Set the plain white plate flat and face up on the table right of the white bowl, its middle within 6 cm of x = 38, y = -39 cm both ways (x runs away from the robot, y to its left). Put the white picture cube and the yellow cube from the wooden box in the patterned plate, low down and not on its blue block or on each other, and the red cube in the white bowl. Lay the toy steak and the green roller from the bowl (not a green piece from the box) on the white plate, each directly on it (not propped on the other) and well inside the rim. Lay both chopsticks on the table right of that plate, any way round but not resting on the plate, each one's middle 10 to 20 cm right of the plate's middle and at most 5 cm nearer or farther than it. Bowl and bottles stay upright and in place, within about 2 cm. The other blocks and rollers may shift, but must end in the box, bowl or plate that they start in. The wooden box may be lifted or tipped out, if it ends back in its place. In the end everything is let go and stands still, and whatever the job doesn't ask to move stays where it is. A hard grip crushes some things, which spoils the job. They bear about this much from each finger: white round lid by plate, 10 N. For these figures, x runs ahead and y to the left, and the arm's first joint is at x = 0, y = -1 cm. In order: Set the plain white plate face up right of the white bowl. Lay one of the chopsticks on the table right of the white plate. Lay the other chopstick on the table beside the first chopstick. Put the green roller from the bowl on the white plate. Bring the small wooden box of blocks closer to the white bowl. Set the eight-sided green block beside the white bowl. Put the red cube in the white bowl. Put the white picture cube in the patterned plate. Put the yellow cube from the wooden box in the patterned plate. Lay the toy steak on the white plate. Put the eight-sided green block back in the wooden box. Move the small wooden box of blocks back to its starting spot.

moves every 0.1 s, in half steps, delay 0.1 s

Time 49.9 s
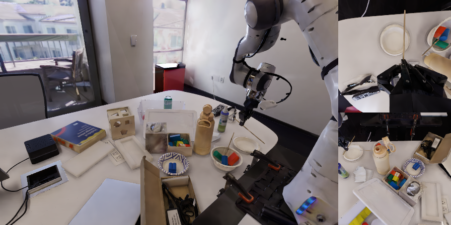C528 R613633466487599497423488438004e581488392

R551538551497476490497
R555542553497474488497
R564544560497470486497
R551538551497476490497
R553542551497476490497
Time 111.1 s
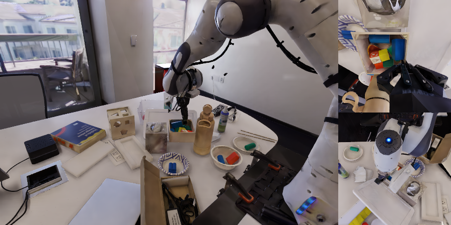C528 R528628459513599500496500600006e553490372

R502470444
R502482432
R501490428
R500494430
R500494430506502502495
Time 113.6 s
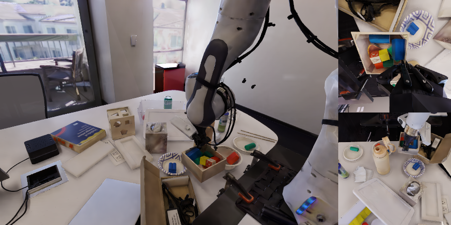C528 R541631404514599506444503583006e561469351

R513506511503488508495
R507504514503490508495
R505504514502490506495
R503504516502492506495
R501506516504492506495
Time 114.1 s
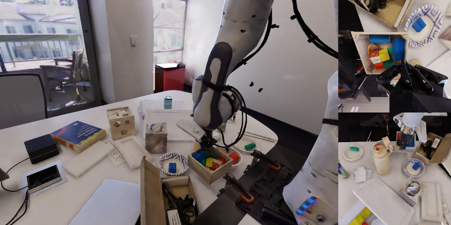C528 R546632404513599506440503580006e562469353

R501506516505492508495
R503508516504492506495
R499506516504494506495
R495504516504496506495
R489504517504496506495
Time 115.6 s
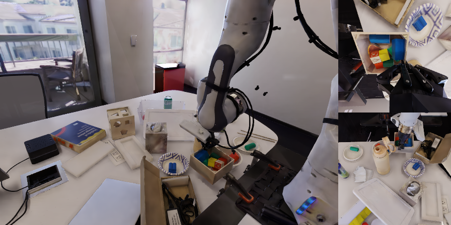C528 R547633406509599509436499577006e562470356

R498500502
hold
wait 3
R504514496498502498495
R508528494498504498495
R507542492
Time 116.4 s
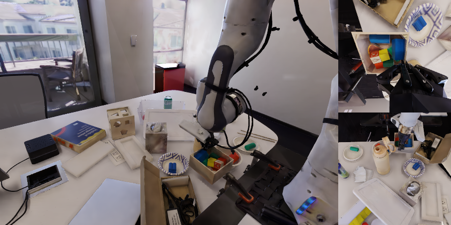C528 R547634406510599508436500577006e561471358

R508554494
R504558498
R500562502
R498560504
R498554504
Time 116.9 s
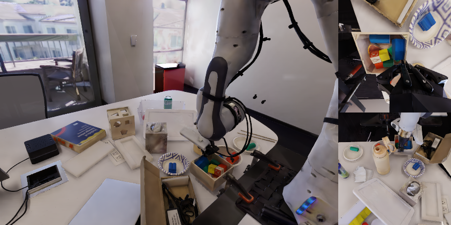C528 R548644404510599507437501578006e557478362

R498544504
R498536504
R496528502
R496520502
R498518502
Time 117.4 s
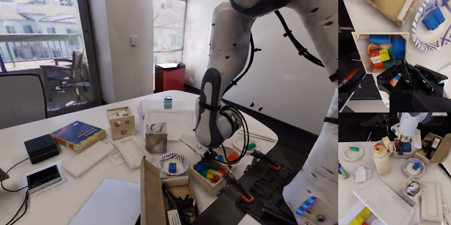C528 R548650405511599507437501578006e554484366

R498518500
R500516500
R500512500
R500506500
hold
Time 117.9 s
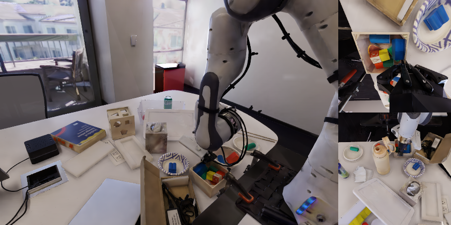C528 R548653405511599507437501578006e553486368

hold
R502502496
R505502492
R505502492
R505502492
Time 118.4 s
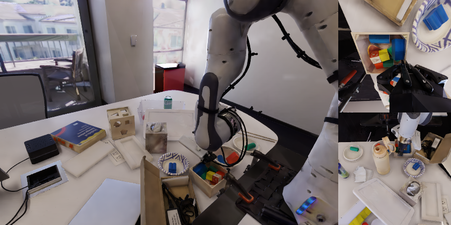C528 R548653405510599508438500578006e552486368

R507500492
R507500492
R507500492
R507500492
R506500496
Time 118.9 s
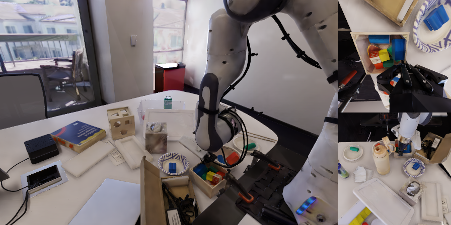C528 R548653404510599508438500578006e552487368

hold
hold
hold
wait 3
R502498502500500500517
R502498502500500500517
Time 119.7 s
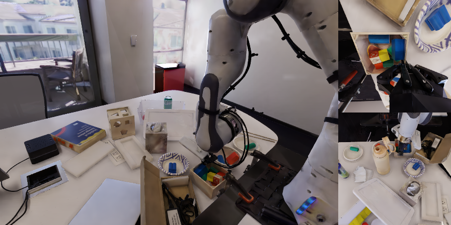C528 R549653404510599508437500578011e552487368

R502498502500500500516
R498498502502500500507
R496498500
R494498500
R496498500
R496498500
R496498500
hold
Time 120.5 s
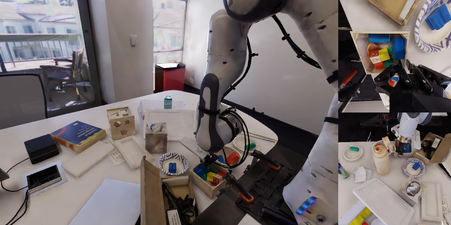C528 R549653404510599508437500578023e552486368

hold
R502474496
R503450492
R501422486
R499404480
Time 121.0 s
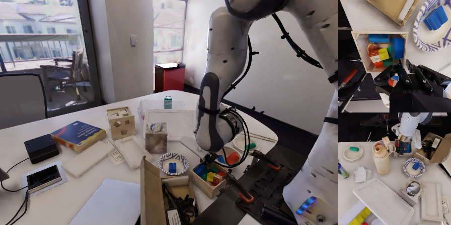C528 R548649404510599510437498578023e554483365

R514414471486496501540
R528434466478492501540
R540452469476490502539
R541468475476490504530
R529480482482490503521
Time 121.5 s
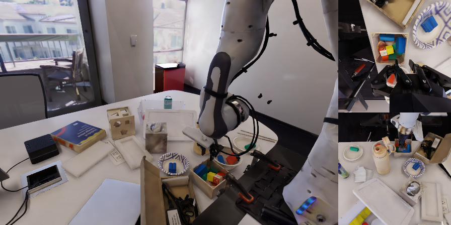C528 R552638400509600503435504576052e562472361

R521484485484492503513
R517488485486492503500
R515488485486492503500
R515488487484492503500
R517486489484494501500
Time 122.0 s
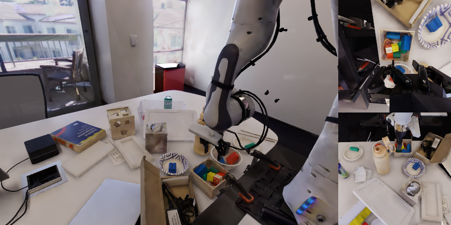C528 R556636399508600497432508573065e569469364

R517486491486494503500
R511488491490494503500
R505490492492496501500
R501494492494496500500
R500494494494496500500
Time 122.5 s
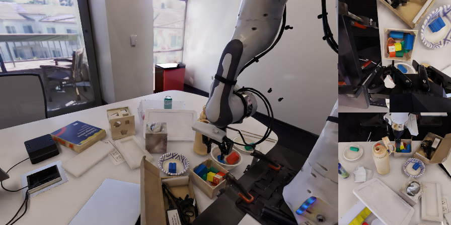C528 R558635398507599493432510572065e573468366

R500496494494496500500
R502496496494496500500
R500496498
R500496502
hold
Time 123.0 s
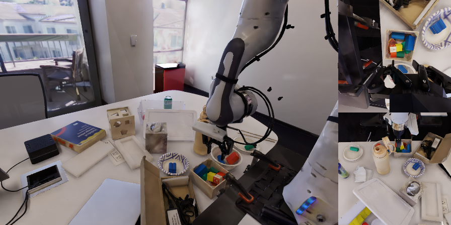C528 R558635397507599491430512571065e574467366

hold
hold
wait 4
R496526502500496496494
R490550505497490492494
R494572502497490492495
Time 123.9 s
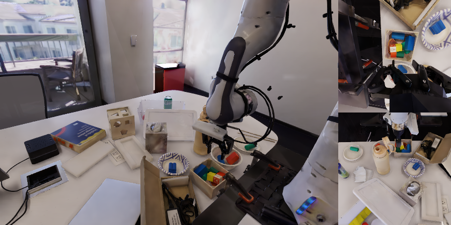C528 R558635397508599490429512570059e574468367

R498584500497492492500
R500576500500496494500
R500570502
R500560504
R500554504
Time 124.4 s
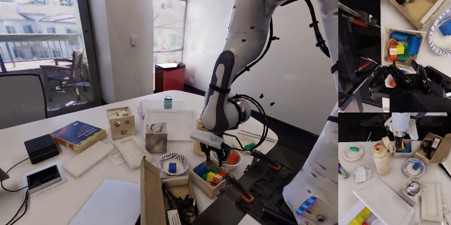C528 R558646396512599488428517567059e568476372

R500542506
R500538506
R500534506
R500532506
R500532504
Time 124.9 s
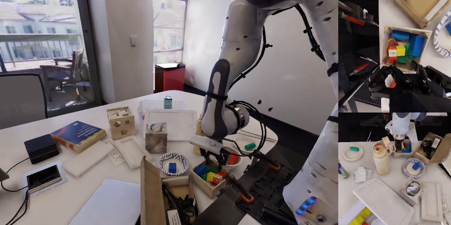C528 R558651396512598488427517567059e565480375

R500526504
R498522504
R498518506
R498514506
R502514502
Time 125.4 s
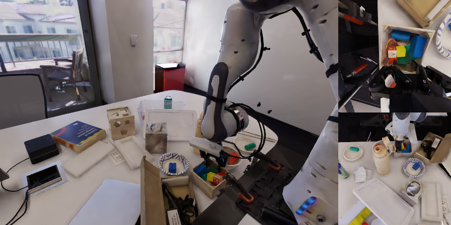C528 R558652396512599488427517567059e564482377

R506512498
R506512498
R506508498
R506506498
R504506498
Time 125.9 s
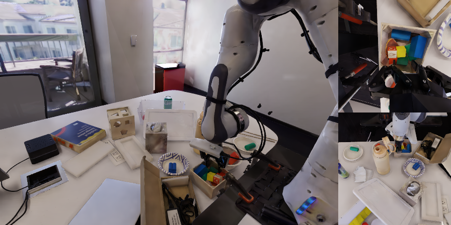C528 R559653396512599488427517567059e564483377

R504504498
R504504498
R506504498
R504504498
R504502498
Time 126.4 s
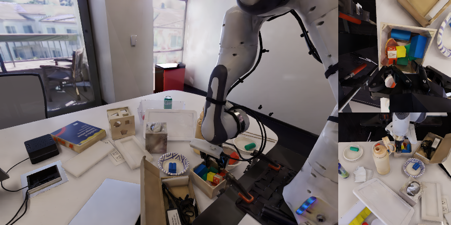C528 R559654396511599489428515567059e563483377

hold
hold
R502500498500500500460
R500500498500500500460
R500500498498500500460
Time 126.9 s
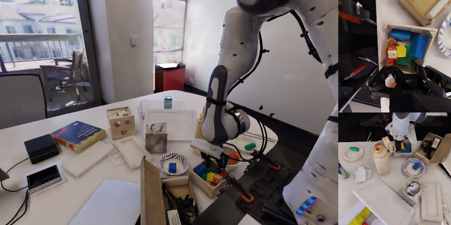C528 R559653396511599490428515567046e563484377

R500502496498500500460
R500504496498500500461
R500502496498500500461
R500502496498500500461
R500502496
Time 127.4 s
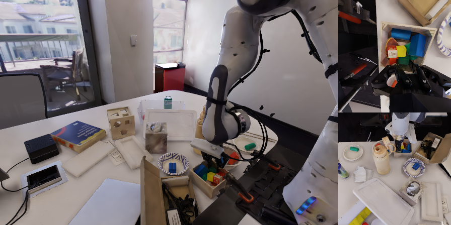C528 R559653396511599490428515568040e564483377

R500502496
R500502496
R500502496
R500502496
R500502496
R500502496
R500502496
R500502496
R500502496
R500502496
R500502496
R500502496
R500502496
R500502496
R500502496
R500502496
R496490498
R492478499
R488462501
R484448501
R484428501
R484412503
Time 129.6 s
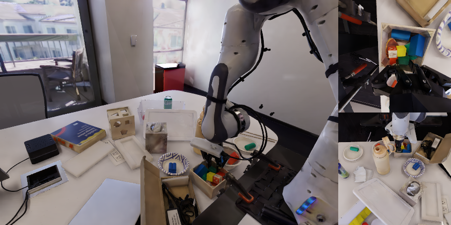C528 R558651396510599489428515567040e565480375

R494394502502498500490
R504382502
R524364498508498499490
R540350497510496501490
R563344508512496503490
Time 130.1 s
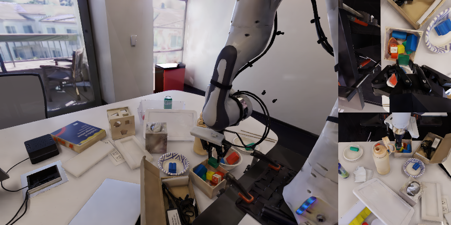C528 R561633399512599493425513565040e575467363

R575346515510500505490
R576376523506504506490
R570408528504508506490
R562434532502508506490
R542458523502506504490
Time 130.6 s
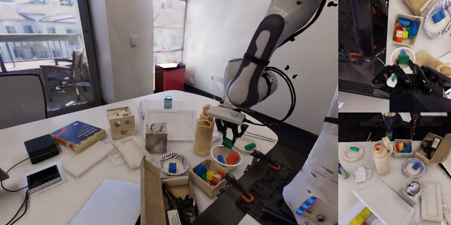C528 R574616406510599498425509566040e591456353

R546476531502506502490
R555490539504504502490
R567498550
R553498547
R555512553506500500490
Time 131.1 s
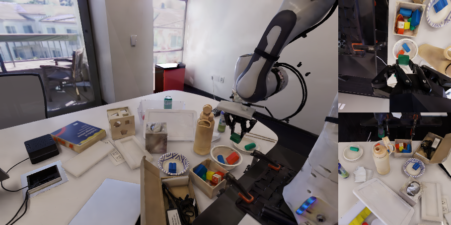C528 R585615412509600499427507568039e596455354

R556524557508500499490
R562534564510500497490
R549530553508500497490
R545540553506500498490
R542548557506500498490
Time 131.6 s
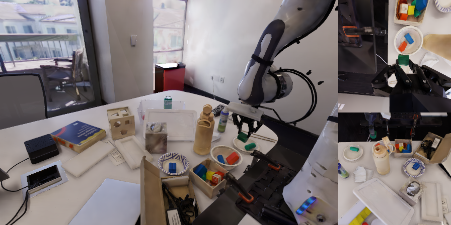C528 R596621420509600503428504569039e593460364

R546556563508500497490
R540548558506500498490
R537560550
R531568548506500500490
R531578548506500502490
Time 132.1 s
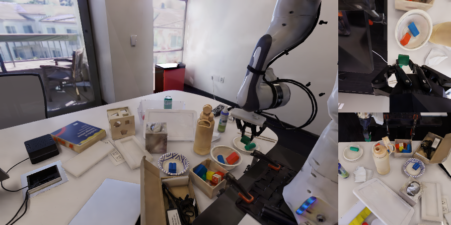C528 R603630426509599505428503569039e592467376

R525564539
R514570533
R504568530504498504490
R496566526504496504490
R496548524
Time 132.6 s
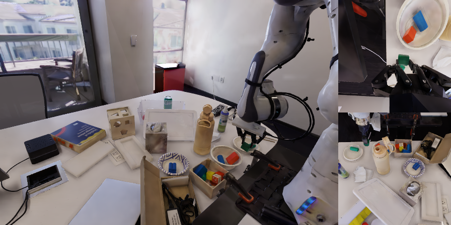C528 R606643428508599506428502569039e594477388

R500542524
R498534524
R498530524
R498522524
R497518522
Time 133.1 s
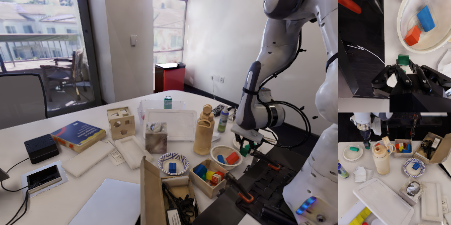C528 R606651428508600506427501568039e595485395

R499516522
R499514522
R499514522
R499508522
R499502522
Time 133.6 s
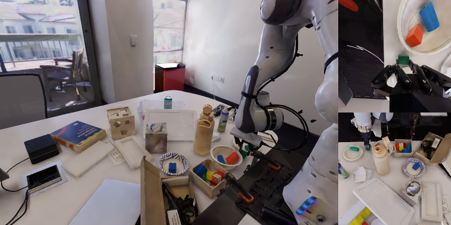C528 R606654428508600506427501568039e595488396

R497500520
R497500520
R499500516
R499500510
R499500508
R499500508
R499500508
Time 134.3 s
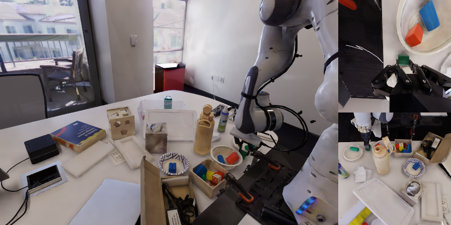C528 R606654429507599507427501568039e595488397

R499500508
R499500508
R499500508
R498500506
R500500506
R500500504
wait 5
R500500500500502500514
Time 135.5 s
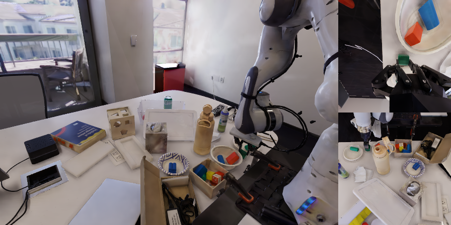C528 R606654430507599508427500568039e595489397

R500500500500502500513
R500500500500502500513
R500498500500500500507
hold
hold
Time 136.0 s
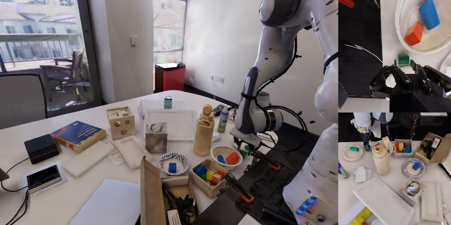C528 R606654430507599508427500568052e595487396

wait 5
R500474494
R499450490
R495422486498500500500
R493402480494500500500
R471386460488498501500
R450376441484498501500
R425378425484500499500
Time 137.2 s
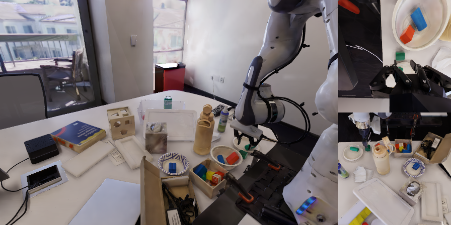C528 R601639429506600505427501568052e593475384

R408384414486502497500
R408406410490504497500
R414428409490506497500
R426444411492506497500
R456462435492506497500
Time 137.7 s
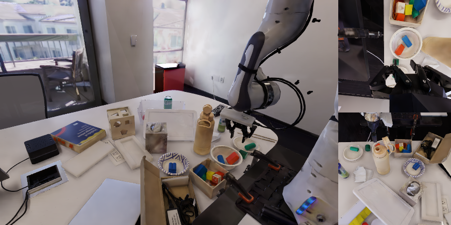C528 R585626417508600501427506568052e587463367

R458472435492504497500
R456478433492504497500
R447480425492504497500
R460482438494504498500
R456494437494502498500
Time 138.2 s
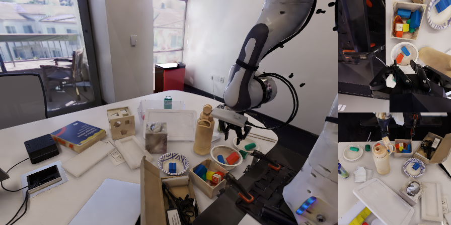C528 R575623407510599498428509569052e584459358

R456504433494502498500
R447512425494504498500
R458510439494504498500
R457524447494506498500
R459536459492506499500
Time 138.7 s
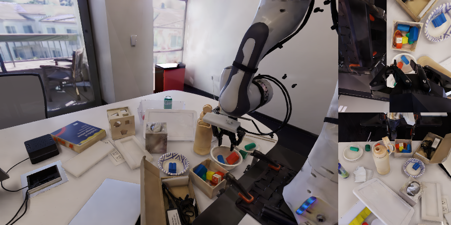C528 R565624397510599495429510569052e580460355

R462544462492506499500
R466548474494506498500
R475542488496504498500
R480538495
R484534499498504498500
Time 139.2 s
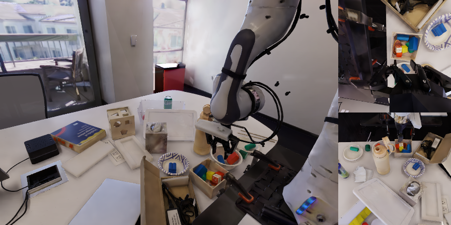C528 R559630391509599492430512571052e575463357

R484530499
R486528499
R486526499498504500500
R488526499
R488524499
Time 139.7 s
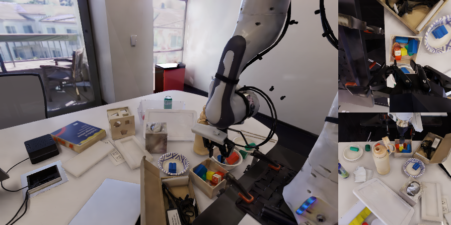C528 R557633390509599491431513571052e572465359

R490522499
R494516500
R496514500
R498510502
R498508502
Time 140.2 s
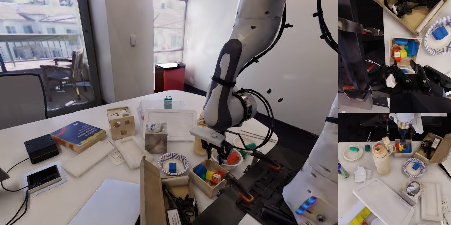C528 R556635390509599491431513571052e570467361

R498508502
R498508502
R500508500
R500506500
hold
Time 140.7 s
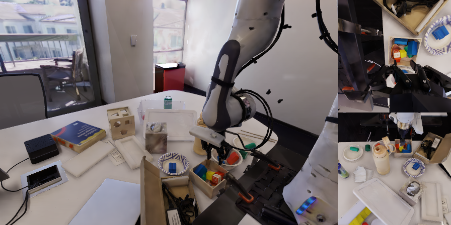C528 R556636390509599491432513572052e570467361

hold
hold
hold
hold
R512508505496502494487
R521514509495504490487
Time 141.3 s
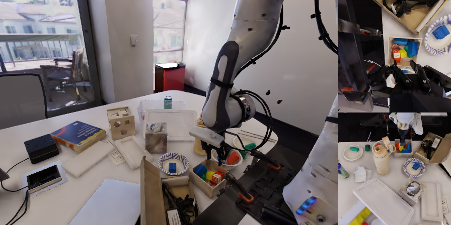C528 R556636390509599491432513572049e569468362

R529520510493504486490
R529520510493504486500
R522520507495502486500
R518518505495500488500
R514518503495500490500
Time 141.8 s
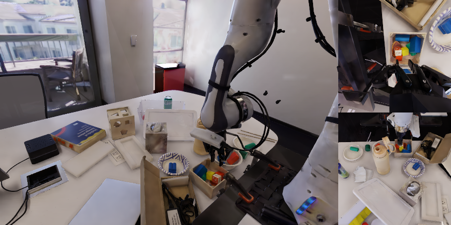C528 R559640392514598488435518574039e567471364

R514516501495500490500
R516516503495500490500
R516514503497502490500
R512508503497500490500
R510504501497500492500
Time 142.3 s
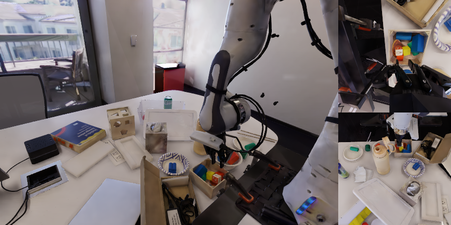C528 R561643392516598486436521574039e564473366

R506500500498500494500
R506498500498500494500
R506496500
R506496500
R506496500
